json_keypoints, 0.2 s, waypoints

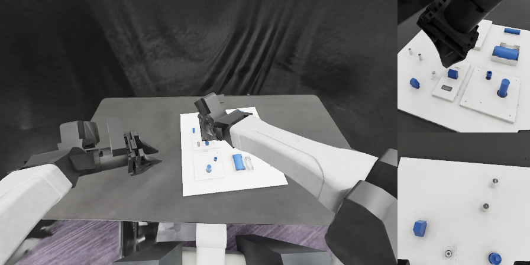R 455 0 59, 62 12 -78, 14 -99 -4, 27. L 344 182 130, 37 -82 -43, -91 -41 0, 35. Camera 157 37 547, 54 1 -84, -4 -100 -4
{"right": {"points": [380.8, -13.9, 151.9, 451.7, 23.7, 59.7, 458.3, -22.9, 57.8]}, "left": {"points": [299.3, 280.6, 182.1, 318.8, 170.7, 130.3, 368.7, 193.1, 130.3]}}

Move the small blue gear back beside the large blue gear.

{"right": {"points": [371.7, 3.2, 162.7, 443.9, 35.9, 69.5, 446.8, -11.4, 67.2]}, "left": {"points": [299.4, 280.5, 182.0, 318.8, 170.5, 130.2, 368.9, 193.1, 130.2]}}
